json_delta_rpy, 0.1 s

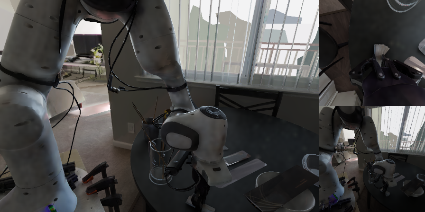R 415 -217 17, 0 1 -100, 91 42 0, 30. Camera 52 -504 562, 51 76 -39, 83 -56 1

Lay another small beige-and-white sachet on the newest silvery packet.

{"arm": {"position": {"x": 0.2, "y": -1.1, "z": 6.5}, "rotation": {"roll": -0.3, "pitch": 0.2, "yaw": -0.2}, "grip": 0.18}}
